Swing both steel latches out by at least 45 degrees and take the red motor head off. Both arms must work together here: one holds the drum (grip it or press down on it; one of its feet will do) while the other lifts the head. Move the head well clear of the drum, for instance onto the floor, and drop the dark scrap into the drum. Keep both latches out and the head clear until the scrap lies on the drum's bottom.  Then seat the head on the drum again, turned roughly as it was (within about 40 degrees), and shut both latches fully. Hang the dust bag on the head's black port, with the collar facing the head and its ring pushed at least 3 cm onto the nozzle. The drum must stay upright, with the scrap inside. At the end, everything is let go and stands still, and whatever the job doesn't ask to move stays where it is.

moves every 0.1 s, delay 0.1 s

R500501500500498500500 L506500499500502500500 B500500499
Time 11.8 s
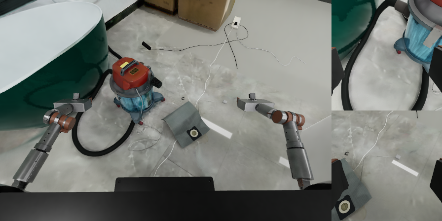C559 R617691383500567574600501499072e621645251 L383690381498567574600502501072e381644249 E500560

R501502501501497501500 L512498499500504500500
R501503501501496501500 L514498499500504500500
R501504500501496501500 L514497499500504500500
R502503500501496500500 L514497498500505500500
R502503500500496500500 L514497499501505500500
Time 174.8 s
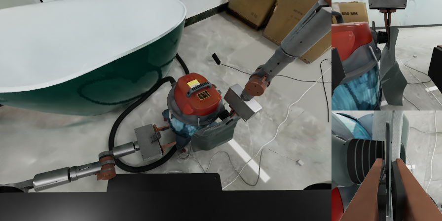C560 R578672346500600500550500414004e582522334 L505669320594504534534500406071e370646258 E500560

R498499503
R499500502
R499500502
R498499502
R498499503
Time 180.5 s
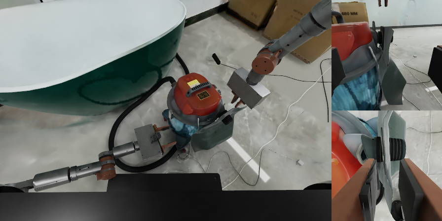C560 R576652350500600500550500414017e591506328 L505669320594504534534500406071e370646258 E500560

hold
hold
hold
hold
hold
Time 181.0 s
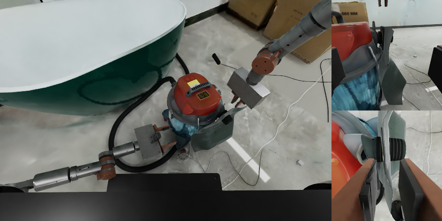C560 R576652350500600500550500414017e591506328 L505669320594504534534500406071e370646258 E500560

done
